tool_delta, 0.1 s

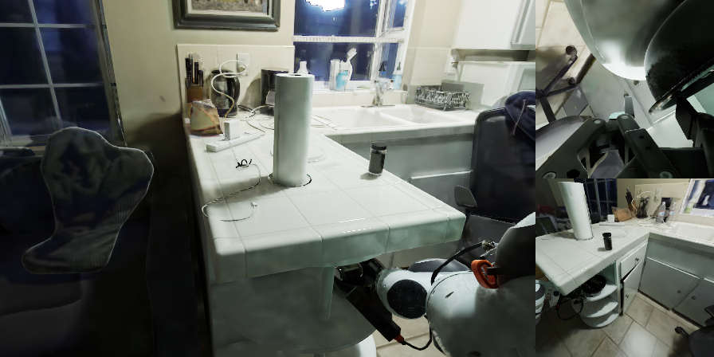R 346 603 723, 24 53 81, -68 -50 53, 44. Camera 660, 1 38 92, 100 -1 0

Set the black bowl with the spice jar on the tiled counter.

R509500514499501499501
